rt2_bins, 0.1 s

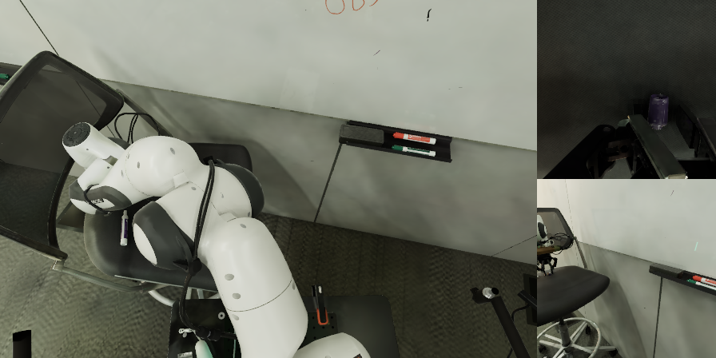R 509 491 -15, 2 -3 -100, -97 25 -3, 34. Camera 45 55 1009, 45 0 -89, 1 -100 0

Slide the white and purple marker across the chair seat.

0 128 128 130 128 128 128 155
